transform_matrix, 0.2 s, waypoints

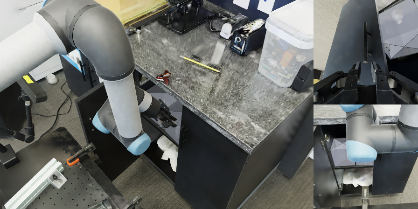R 667 71 286, 57 -37 -73, 55 83 1, 22. Camera 156 -459 1179, 43 52 -74, 78 -63 0
matrix: -0.606 0.552 0.573 0.667 0.407 0.834 -0.373 0.071 -0.683 0.007 -0.730 0.286; gripper: 0.022

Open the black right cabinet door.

matrix: -0.609 0.553 0.568 0.665 0.407 0.833 -0.375 0.070 -0.681 0.003 -0.733 0.282
